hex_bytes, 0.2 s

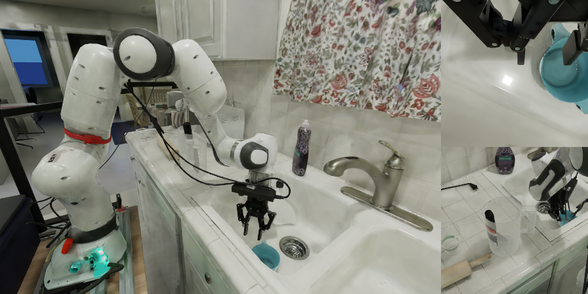R 111 545 536, -14 91 -38, 87 -8 -49, 47. Camera 658, 0 38 93, 100 0 0

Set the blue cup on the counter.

8038067FE7FB7FA7FE774
